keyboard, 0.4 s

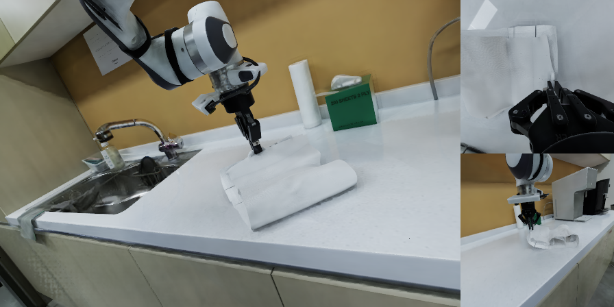R -10 220 642, 2 100 4, -26 -3 97, 8. Camera 291, -11 31 94, 94 35 0

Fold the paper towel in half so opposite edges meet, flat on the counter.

> d16 r35 s55 i8 j2 x8
